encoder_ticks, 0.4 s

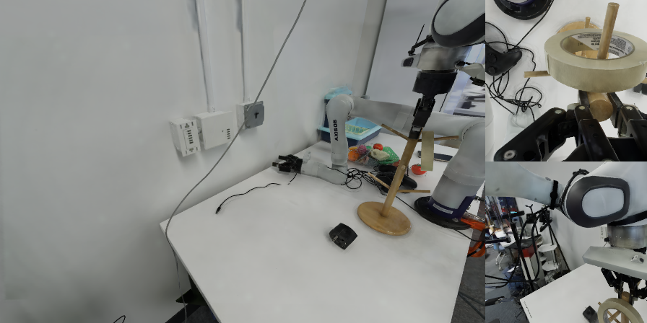R joints -1 15 -26 -102 6 116 -41, 565 -265 330, -1 -2 -100, -20 98 -2, 24. Camera 452 456 553, 70 -54 -48, -63 -78 -5
2032,2220,1755,884,2122,3363,1586,24

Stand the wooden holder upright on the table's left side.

2028,2218,1759,878,2133,3364,1571,0
